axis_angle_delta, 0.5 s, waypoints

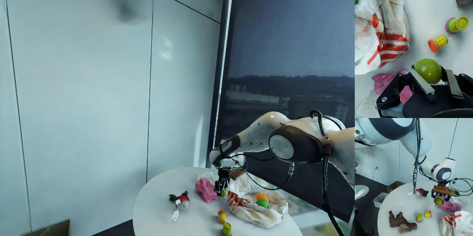R 671 -17 127, -1 0 -100, -39 92 1, 60. Camera -5 544 702, 94 -32 -15, -31 -95 8

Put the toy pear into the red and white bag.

position: 1.3 -19.1 1.5; rotation: -0.05 -0.07 -1.00 7.5; gripper: 2.0
